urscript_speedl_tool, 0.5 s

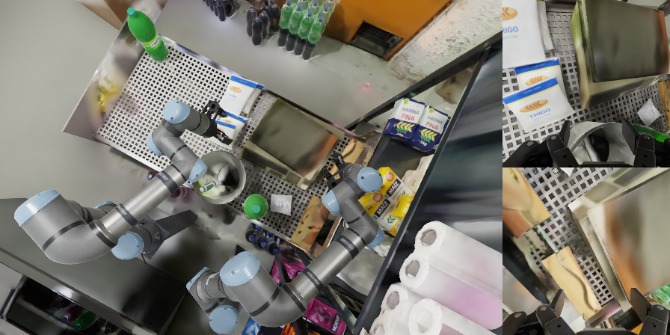R 366 1120 91, 0 98 21, -50 -18 85, 87. L -116 1083 220, 43 90 -9, 69 -38 -61, 72. Camera 1333, -1 100 8, 100 1 0

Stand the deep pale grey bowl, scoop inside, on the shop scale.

speedl(in_tool([0.000, 0.001, 0.000, 0.00, 0.00, 0.00]), a=5) # right
rq_move(0) # right
speedl(in_tool([-0.052, -0.016, -0.016, 0.06, 0.01, 0.04]), a=5) # left
rq_move(46) # left
